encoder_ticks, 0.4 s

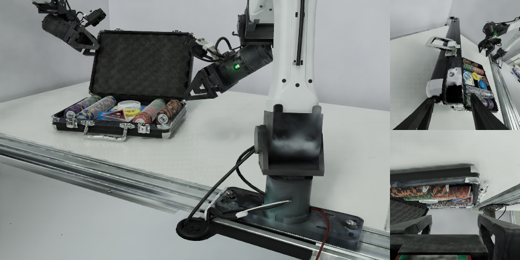R joints 28 104 61 -20 -51 -56, 279 -101 111, -12 82 -55, -99 -13 1, 62. L joints 9 122 96 -61 68 61, 428 309 164, 14 -91 -39, -86 -30 41, 62. Camera -497 -514 318, 84 44 -32, 47 -88 1
2371,3229,2748,1817,1466,1412,62,2145,3439,3138,1353,2819,2740,62

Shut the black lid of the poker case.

2371,3229,2748,1817,1468,1412,62,2134,3265,2932,1526,2827,2780,62
